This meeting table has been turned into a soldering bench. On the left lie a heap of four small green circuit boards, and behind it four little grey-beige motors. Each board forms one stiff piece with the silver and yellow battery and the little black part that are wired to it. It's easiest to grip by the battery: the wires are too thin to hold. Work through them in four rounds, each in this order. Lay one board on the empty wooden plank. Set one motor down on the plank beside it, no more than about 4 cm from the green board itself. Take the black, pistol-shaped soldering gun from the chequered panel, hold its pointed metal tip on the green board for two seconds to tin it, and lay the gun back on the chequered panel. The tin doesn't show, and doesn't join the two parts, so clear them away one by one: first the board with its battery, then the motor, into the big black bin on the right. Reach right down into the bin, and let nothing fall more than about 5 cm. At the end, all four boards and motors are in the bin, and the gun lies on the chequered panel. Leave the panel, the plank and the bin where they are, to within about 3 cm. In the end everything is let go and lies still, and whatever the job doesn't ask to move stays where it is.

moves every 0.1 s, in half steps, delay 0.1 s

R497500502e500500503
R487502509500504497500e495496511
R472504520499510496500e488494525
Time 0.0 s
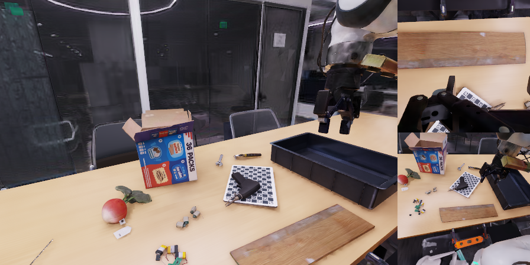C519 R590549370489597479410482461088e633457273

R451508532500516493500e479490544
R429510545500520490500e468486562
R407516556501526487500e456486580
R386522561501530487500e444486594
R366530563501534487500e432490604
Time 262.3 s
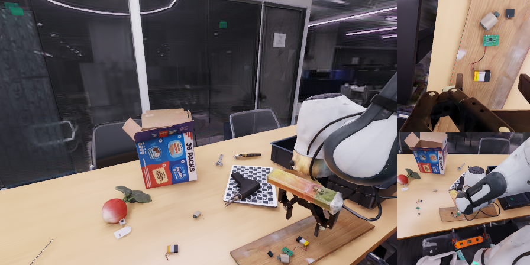C519 R570607356500600500438500578071e618455297

hold
hold
hold
hold
R516516513499502498481
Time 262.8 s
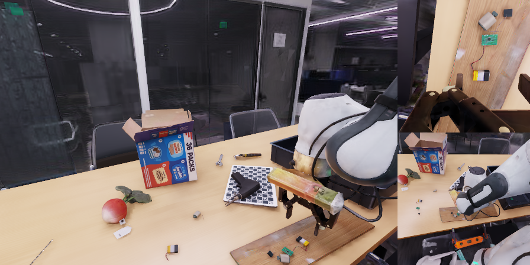C519 R570607356500600500438500579071e619455297

R533530526499504498481
R537546528499504498483
R536560526499502498493
R524568517
R515566511
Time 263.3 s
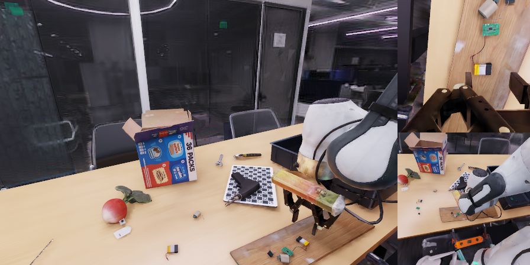C519 R575612359499600501441498581052e615456301

R510560510
R504550509
R499542508
R494536509
R492534510
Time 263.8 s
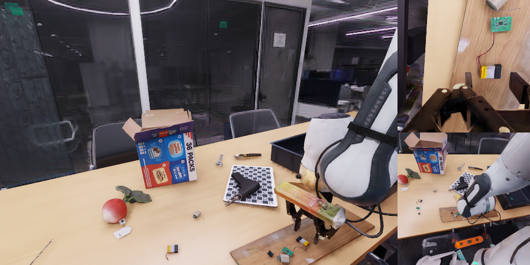C519 R577619358499600501442499581052e607458308

R494532512
R496530512
R500528514
R500524514
R500520514
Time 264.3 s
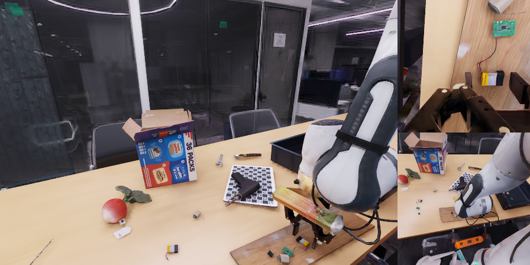C519 R576622358499600501441499581052e603459310

R499516513
R499514513
R498512511
R498512511
R498510511
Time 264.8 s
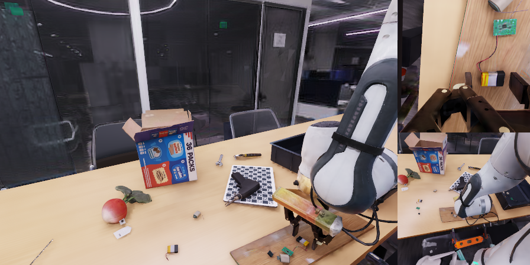C519 R576624359499600501441499581052e601460312

R500508507
R501506504
hold
hold
R500498497
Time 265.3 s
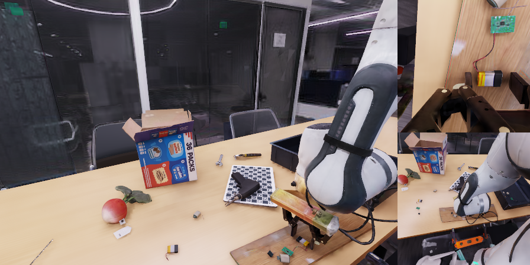C519 R576625360500600500440500580052e599461314

R500496497
R500496497
R500496497
R500496497
R500496497
R500496497
R500496497
R500496497500500500460
R500496497500500500460
R500496497500500500460
R500498497500500500460
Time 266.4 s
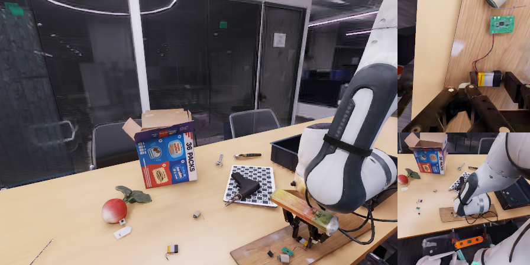C519 R576625360500600500440500580036e599461314

R502498496500500500469
R502500496500500500470
R502500496500500500470
R500500497500500500470
hold
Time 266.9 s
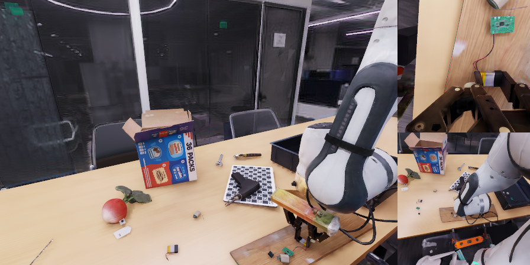C519 R576625360500600500440500580030e600461313

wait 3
R500472503
R500446503
R514410517499494498490
R526384530497488500490
R541390544497482500490
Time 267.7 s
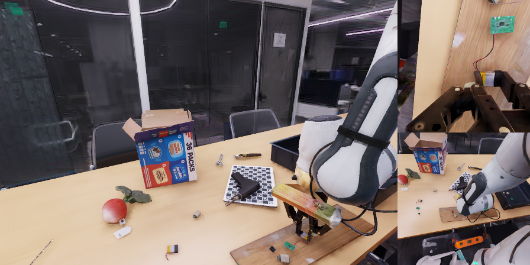C519 R578617362502600500436501577030e608458308

R549404559497478500490
R553424565498474497490
R561444572498472494490
R564458580497472492490
R566466583497474492490
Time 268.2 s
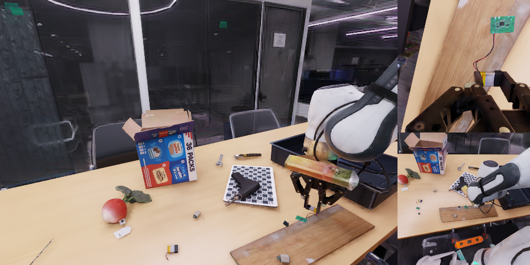C519 R586603371502600499427502569030e623455299

R568470587499474491490
R569474588499472491490
R571476590498472490490
R572480591498470490490
R571482594496470488490
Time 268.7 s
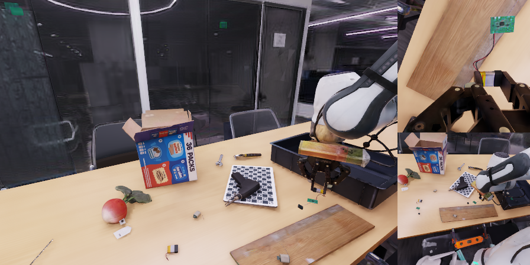C519 R597597383503600500418503556030e625455299

R572486596496470488490
R570488595496470488490
R570490595495472489490
R570490595495472489490
R568490597495472489490
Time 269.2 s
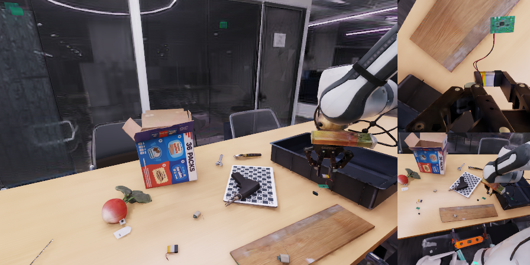C519 R609593397507600500409507541030e622456304

R568492597495470489490
R566492598495470489490
R566494598495470489490
R567496599495470489490
R567498599495470489490
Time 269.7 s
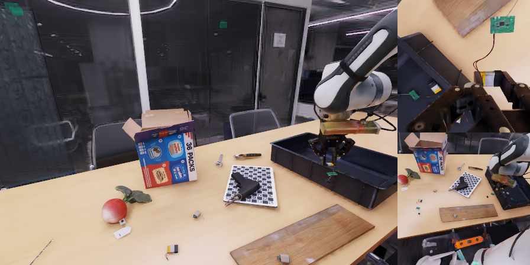C519 R622589412511599501403510523030e617458312

R567500599495470489490
R565502599495470489490
R563504600495468489490
R560506599496468491490
R559508601494468492490
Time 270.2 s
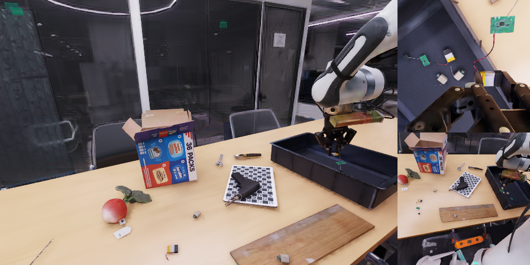C519 R636586426515599503401515505030e613462322

R556512600494468492490
R556514600494468492490
R554516601494468492490
R554520601493470493490
R553522602493470493490
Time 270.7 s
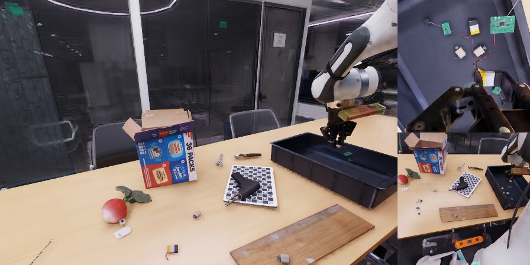C519 R647584439518598505402519490030e612467331

R554528604493468493490
R552534605494468495490
R551546604494466495490
R548554603494464495490
R545570598494464495490
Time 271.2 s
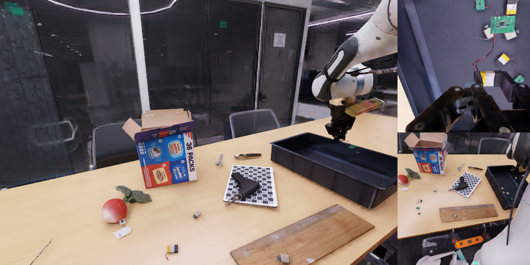C519 R660584454522597507407523470030e614476343

R540584594494464495490
R530602584495474496490
R521614575496482498490
R510626564498488501490
R504634554500492503490
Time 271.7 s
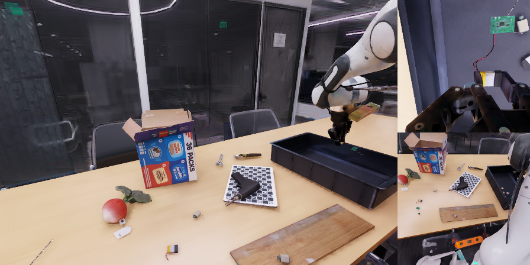C519 R668594463524597507413525458030e618486352

R497632544501494502490
R492622537501494502490
R489608532502494503490
R486582529502494503490
R487572526504496502490
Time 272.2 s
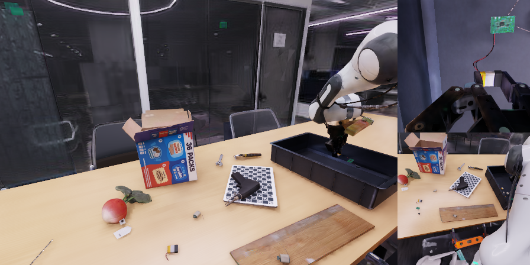C519 R670610466524597506413524457030e619496359

R487566526504496502490
R486566525503496505490
R484566523503496505490
R486566522503496505490
R488566521
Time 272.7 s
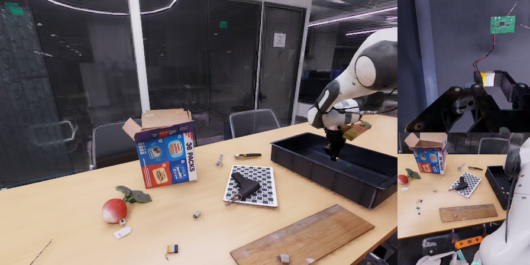C519 R670615466524597506413525456030e620499361

R487564519
R487564519
R485558520
R485552520
R485546520
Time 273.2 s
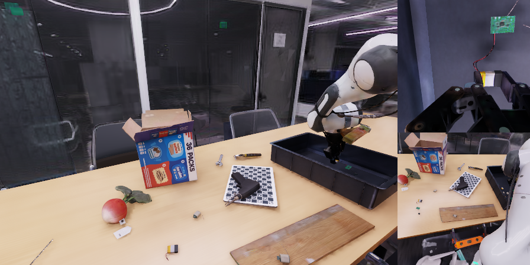C519 R670618466524597506413525456030e620501362

R487544519
R485544518
R489540515
R495530511
R497514507
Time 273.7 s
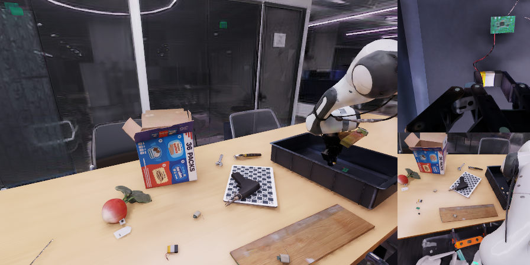C519 R668623468523597508413524456030e620504363

R501502504
R498492501
R499494498
R499496496
R498498494
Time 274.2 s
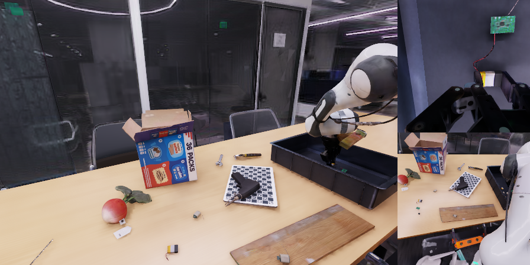C519 R668624470523597508414524455030e621506364

R498498494
R498498494
R498498494
R498498494
R498498494
R498498494497502500520
R498498494497502500520
R498496494497502500520
R499496496500500500514
R494468495500500500505
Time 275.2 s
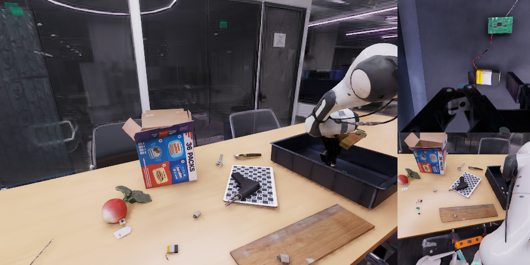C519 R668624469522597508414524455050e621505363

R488442494
R479404488
R472374478
R457362457
R448364436
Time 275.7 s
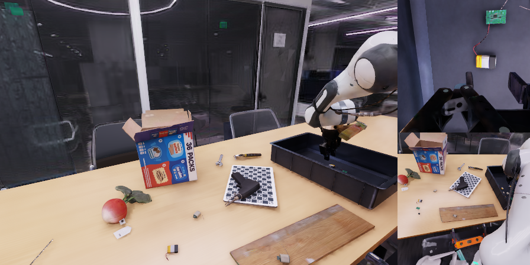C519 R665612471521597509414523455050e620499360

R440394418496494498500
R436424408494490499500
R440448405494486499500
R442466404494484499500
R445476404494482499500
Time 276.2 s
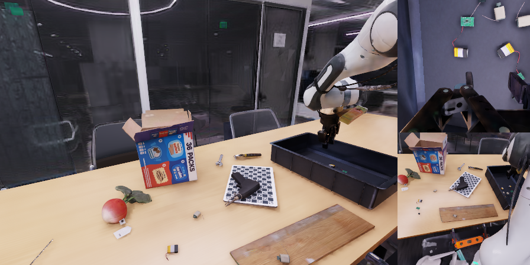C519 R653594460519598508416521450050e615482349

R444480407497480500500
R444484410500480500500
R443488413502480499500
R443492415503480500500
R441494417503478500500
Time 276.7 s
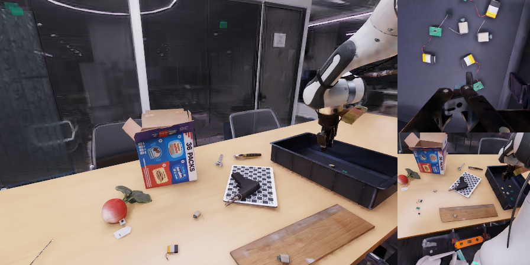C519 R640592444517598505422517439050e613471337

R442494418503478500500
R441494419504478502500
R439494421504478502500
R439494421504478502500
R440494422504478502500
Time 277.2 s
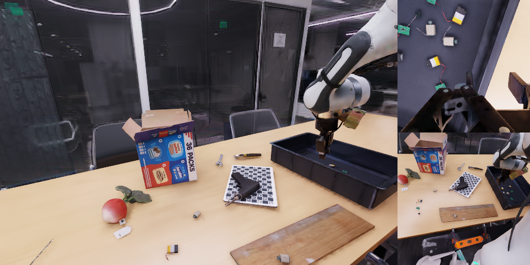C519 R629593430515599505429514431050e613465327

R439494423505478504500
R440494425505480504500
R440496425505480504500
R441496427505480504500
R439498428505480504500
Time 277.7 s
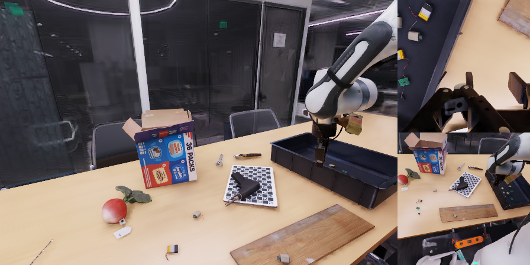C519 R617594416513599504439511422050e615460317

R439498428505482504500
R438500429503482505500
R439500431503484505500
R437500432505484504500
R438502433506484505500
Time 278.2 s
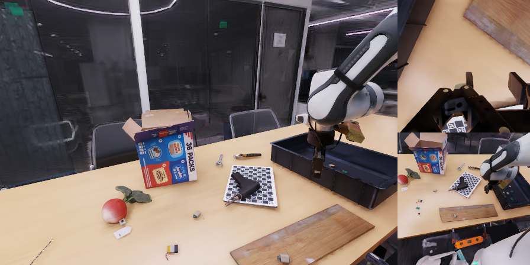C519 R605595401510599502449507414050e617457309

R438502433506484505500
R438504433506486505500
R437504434506486505500
R437504434506486505500
R435504436506488505500
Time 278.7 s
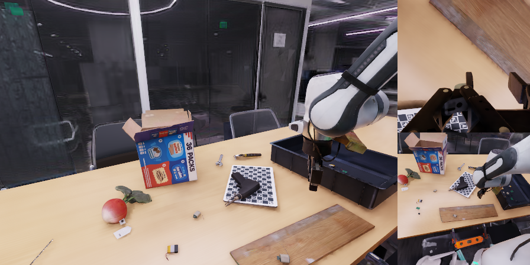C519 R592598386507600501460504408050e618455302

R435504436506488505500
R435506436505488507500
R434506434505488507500
R432508435505488507500
R430508435503488508500
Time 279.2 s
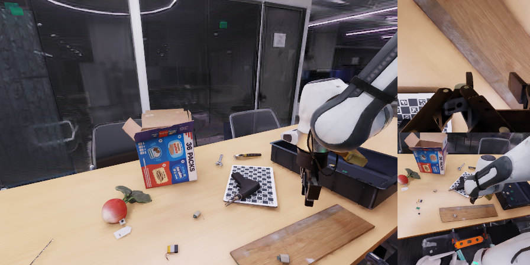C519 R582601373507600501470503405050e618455298

R428508436504490509500
R428508436504490509500
R428508436502490510500
R429508437502490510500
R446504458503494508500
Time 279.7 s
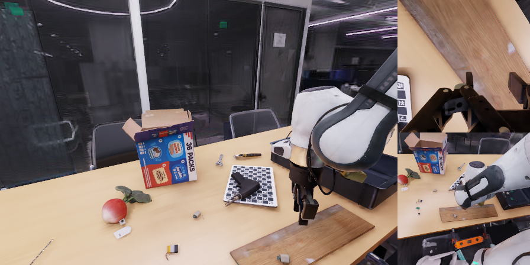C519 R571604359505600500480501402050e617455296

R453502465503494508500
R458502471503496508500
R456502472503496508500
R461502476503496508500
R465502481503498508500
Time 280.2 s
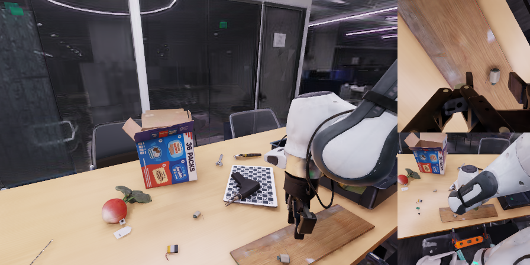C519 R563606350504600499488499401050e616455295

R468502486503500508500
R471502491505500507500
R473502492505500507500
R473502492505500507500
R473502492502502506500
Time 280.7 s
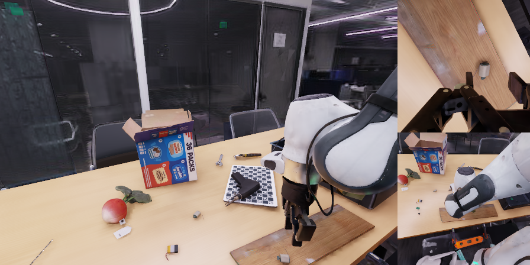C519 R560606347503600499491499400050e615455295

R474502494502502506500
R477502499503502505500
R481502504503502505500
R483502507503504505500
R484502509503504505500
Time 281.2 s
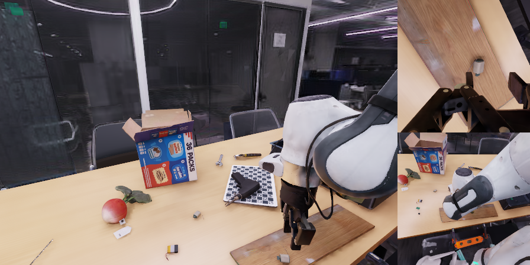C519 R559607345502600498492499400050e615455295

R485502510503504505500
R485500510503504505500
R487502506503504505500
R491500504
R495500503
hold
